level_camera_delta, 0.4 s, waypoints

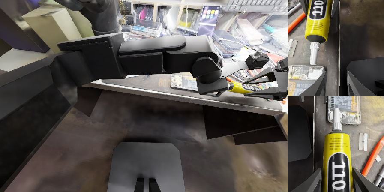R 361 272 190, -52 81 26, 20 -18 96, 41. L 242 270 179, 65 75 -9, -15 2 -99, 29. Base. Camera 324, 0 86 51, 100 0 0

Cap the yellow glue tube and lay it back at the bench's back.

R452488546504498502459 L449494465499501500501
